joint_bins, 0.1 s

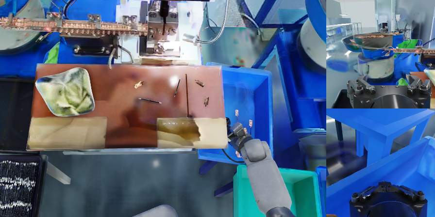R joints -69 56 35 59 12 7 -29, 477 -478 -277, 80 17 -57, 31 -94 15, 0. L joints 76 -45 -49 -122 -49 34 8, 534 307 158, 92 -29 -26, -31 -95 -1, 88. Camera 146 -63 866, 34 -20 -92, -37 -93 7

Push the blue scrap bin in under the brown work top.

128 129 128 130 128 126 129 0 128 128 128 128 128 128 128 255
